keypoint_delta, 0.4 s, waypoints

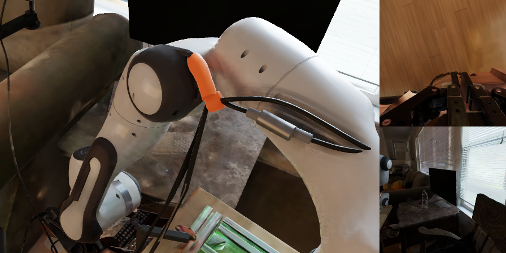R -174 986 419, -6 96 -26, -72 14 68, 6. Camera 875, 8 73 68, 99 -10 0

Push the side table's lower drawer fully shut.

R495532502517504514525504506
